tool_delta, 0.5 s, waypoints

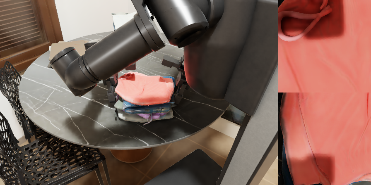R 158 642 776, -32 95 6, 18 -1 98, 92. L -109 653 798, 17 99 -2, -7 -1 -100, 92. Camera 655, 0 60 80, 100 0 0

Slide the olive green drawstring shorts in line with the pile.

R514488493501501506500 L514499503500505501500
